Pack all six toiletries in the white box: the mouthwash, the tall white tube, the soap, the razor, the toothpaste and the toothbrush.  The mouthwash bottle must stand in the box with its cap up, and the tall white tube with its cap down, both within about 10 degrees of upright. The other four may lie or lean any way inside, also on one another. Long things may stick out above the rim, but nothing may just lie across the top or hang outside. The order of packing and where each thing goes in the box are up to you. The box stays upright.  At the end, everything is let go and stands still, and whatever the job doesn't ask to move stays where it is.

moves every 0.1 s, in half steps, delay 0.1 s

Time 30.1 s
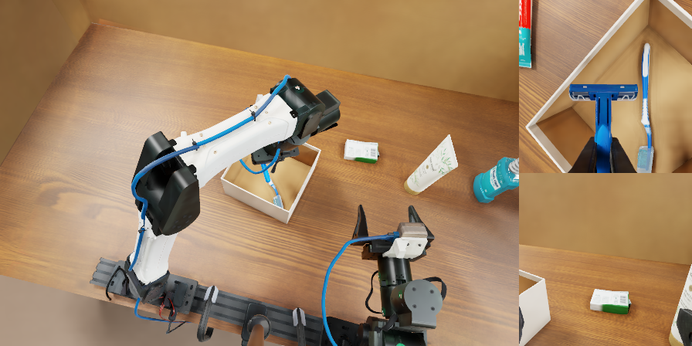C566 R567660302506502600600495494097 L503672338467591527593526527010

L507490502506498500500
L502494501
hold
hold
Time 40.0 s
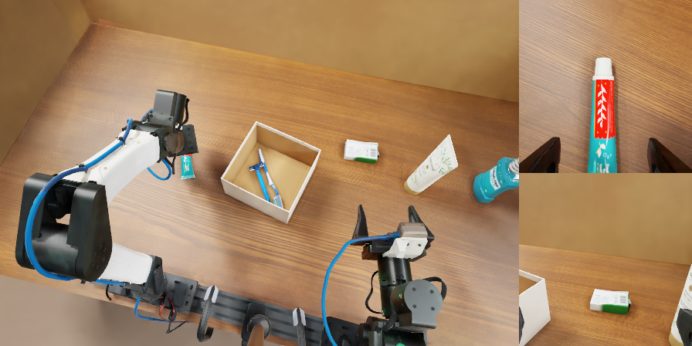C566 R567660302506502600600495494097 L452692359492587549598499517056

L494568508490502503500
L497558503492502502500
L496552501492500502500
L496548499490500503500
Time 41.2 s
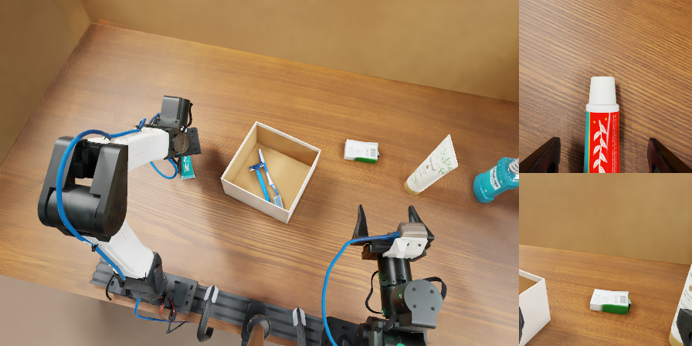C566 R567660302506502600600495494097 L451704364492588547599500517056

L499520496
L499518496
L499518496
L499512498
L500506500
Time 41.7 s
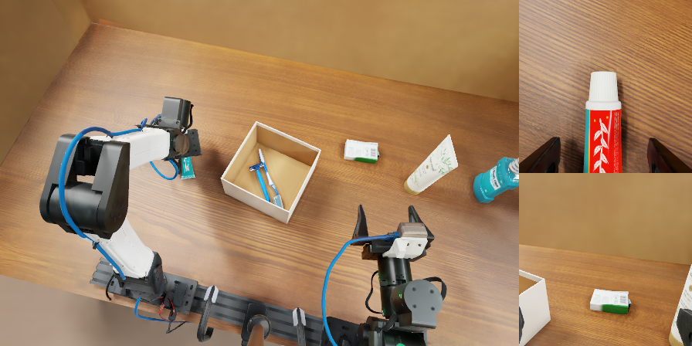C566 R567660302506502600600495494097 L451707363491589545599501517056

hold
hold
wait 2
L499498502502500499495
L499498502502500499495
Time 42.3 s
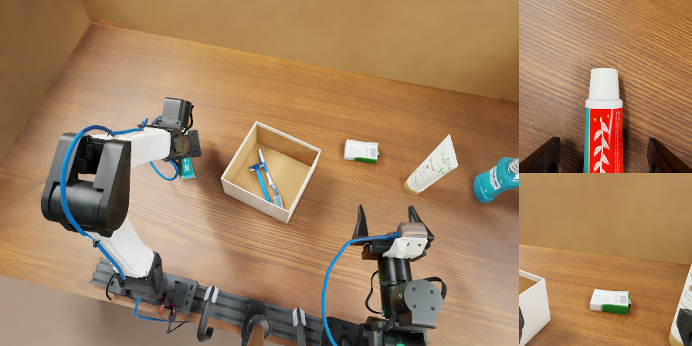C566 R567660302506502600600495494097 L451707363491589545599501517054

L499498502502500499492
L498500501500500500492
L500500500500500500492
L500500500500500500492
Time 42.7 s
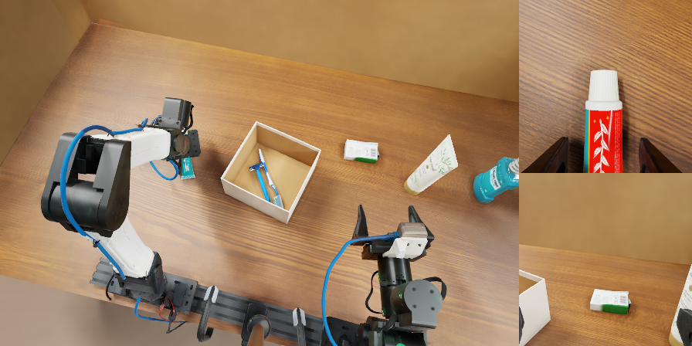C566 R567660302506502600600495494097 L451707363491589545599501517043

L500500500500500500492
L500500500500500500492
L500500500500500500492
L500500500500500500492
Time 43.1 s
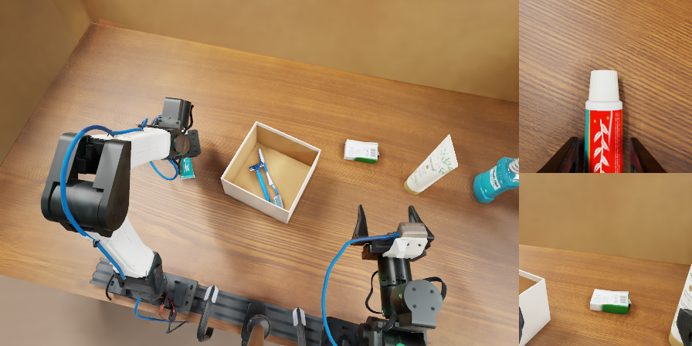C566 R567660302506502600600495494097 L451707363491589545599501517031

L500500500500500500492
L500500500500500500492
L500500500500500500492
L500500500500500500492
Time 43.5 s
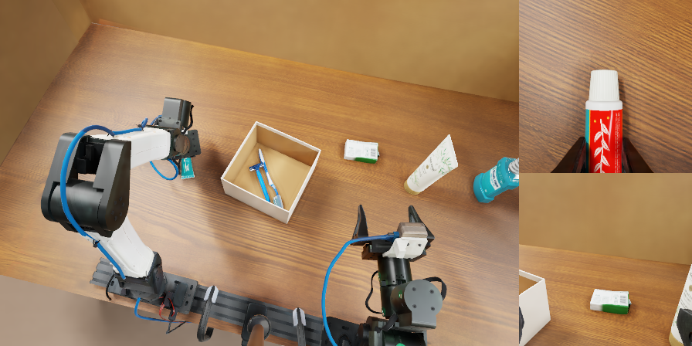C566 R567660302506502600600495494097 L451707363491589545599501517022

L500500500500500500492
L500500500500500500495
L500500500500500500495
R502504508493498496500 L500488506500500500506
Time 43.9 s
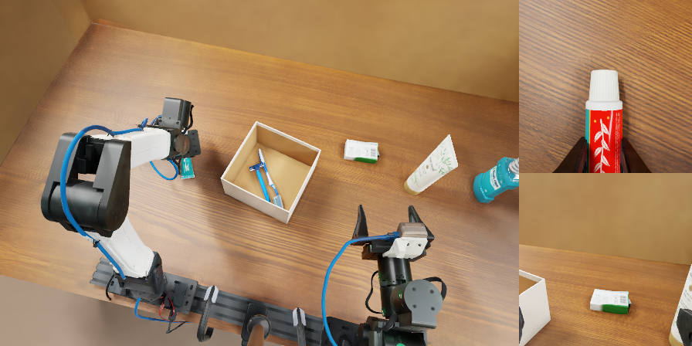C566 R567660302506502600600495494097 L451707363491589545599501517021

R503506518487498489500 L501476512
R504508530476494482500 L502458514
R504498536474492474500 L503442520
R504494545473488470500 L507424517506500498500
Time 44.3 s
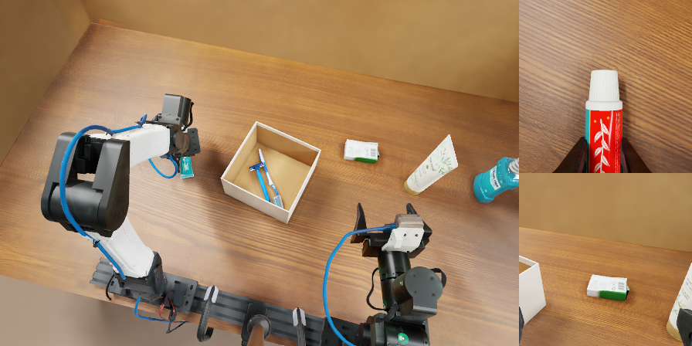C566 R568665305506516598599490495097 L450705363491591541599503517021

R503496547470484467500 L513408517510500497500
R505496548470480467500 L527394513513500496500
R505494546472478466500 L540390508513498494500
R502492535482482474500 L537414506511498495500
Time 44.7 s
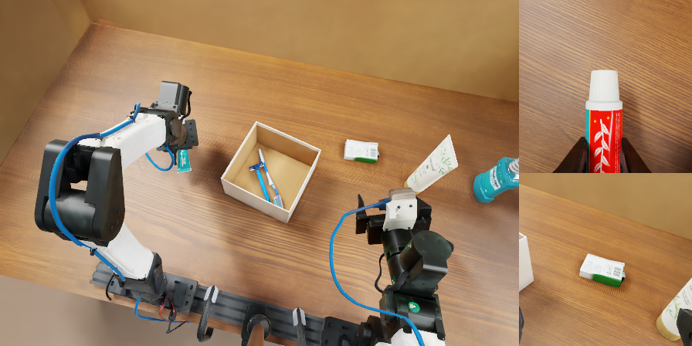C566 R570667313503536593597476506097 L452694362491591540599503516021

R500494535483480476500 L543418505511496495500
R502496537478478475500 L548418495510494497500
R502494535481482478500 L545424496512494497500
R502492537483478478500 L551420498515492496500
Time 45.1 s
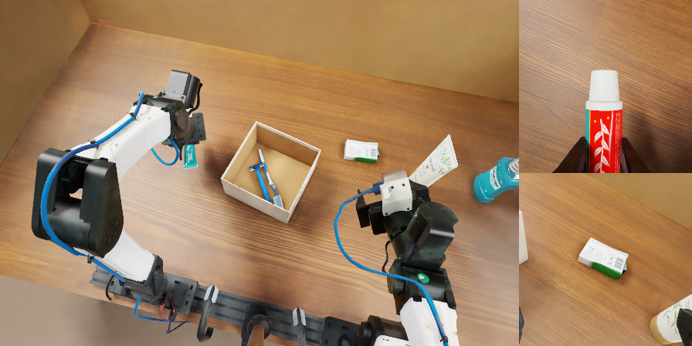C566 R571670318500550587593468518097 L460686361493591540599501515021

R503496541479476477500 L556424491512490497500
R502490537484478482500 L548436493512490497500
R505492538484476482500 L554440493513488494500
R505496540480474481500 L561444487513488494500
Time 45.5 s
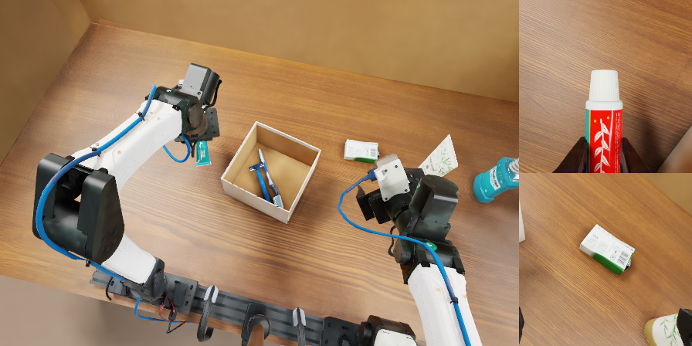C566 R571671323497561579588463532097 L468680358493591540599501516021

R504494536485476483500 L556450491513488494500
R503494539485474483500 L559456490512488492500
R503496541481470485500 L564462484510486493500
R505496538486474487500 L556468486509488495500
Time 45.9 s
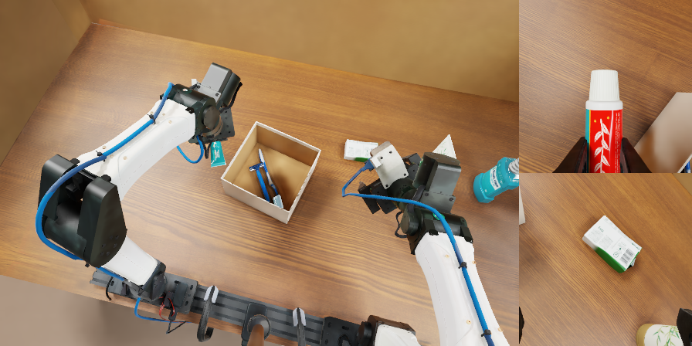C566 R572673328494573568580463547097 L478675355494590543598498517021

R505498540486472487500 L563474487509486493500
R503500541482468486500 L566482483509486493500
R503498539487472489500 L558486486507488494500
R504500543487470489500 L562484483507486494500
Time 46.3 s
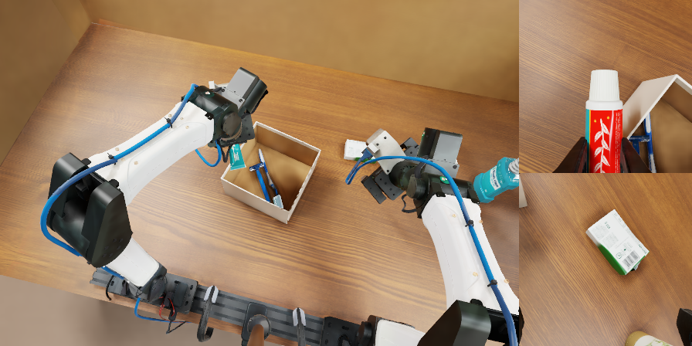C566 R574675334490581558571465561097 L490673352497590544598494519021

R504502543481466491500 L566484483508486492500
R503500541486470494500 L556484486508488492500
R504504543486466494500 L556486484508486492500
R506504544482462495500 L558486486507486490500
